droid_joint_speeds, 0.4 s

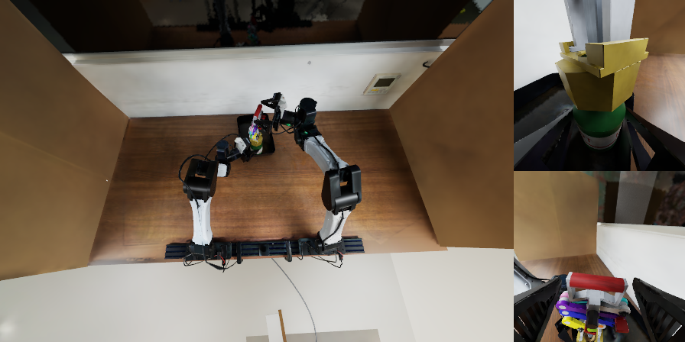R joints 11 118 91 26 -57 -1, 514 -1 317, 37 93 -1, 93 -37 3, 96. L joints -10 135 67 53 49 14, 500 33 70, 49 -85 -18, -87 -50 -1, 66. Camera 28 26 910, 37 0 -93, -4 -100 -1

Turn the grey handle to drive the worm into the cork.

[0.03, 0.03, 0.05, -0.02, 0.03, 0.01, 0.00, 0.00, 0.00, 0.00, 0.00, 0.00, 0.00, 0.74]
